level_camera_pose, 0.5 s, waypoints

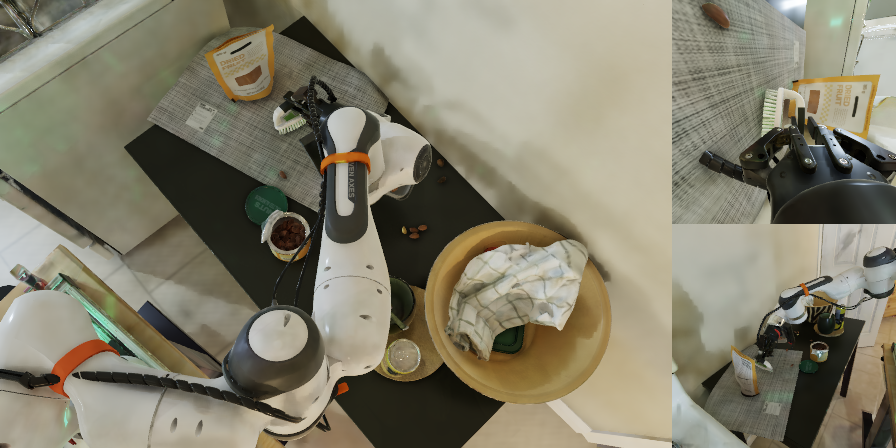R -91 1035 595, -70 41 58, -31 -91 27, 25. Camera 1104, 0 95 30, 100 0 0
R477759399430541558469409527025

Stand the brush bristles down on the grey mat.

R477758399430540559469408526044
